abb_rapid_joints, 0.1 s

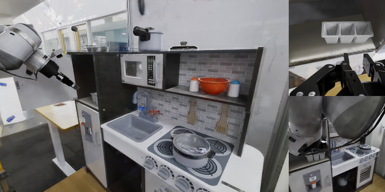R joints 11 6 21 -133 -78 146 -67, 543 250 198, 66 -21 -72, -29 -96 2, 30. Camera 193 -469 360, 76 59 -29, 61 -79 -1
MoveAbsJ [10.6,5.9,21.0,-133.2,-78.0,146.0,-67.1], vmax, fine, tool0;
g_MoveTo 30.2;

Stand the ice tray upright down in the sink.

MoveAbsJ [10.8,8.4,20.8,-130.8,-82.9,146.5,-64.6], vmax, fine, tool0;
g_MoveTo 30.1;
